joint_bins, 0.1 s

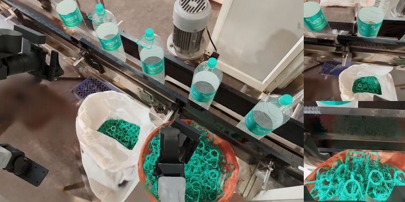R joints 25 81 42 -8 26 21, 330 -217 68, 74 -13 -65, -13 -99 5, 48. L joints 0 71 71 -41 -1 1, 335 306 230, 75 1 -66, 0 -100 -2, 73. Camera 96 -208 847, 41 20 -89, 44 -90 0

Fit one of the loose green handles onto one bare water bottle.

129 126 148 116 129 124 145 128 128 128 128 128 128 252
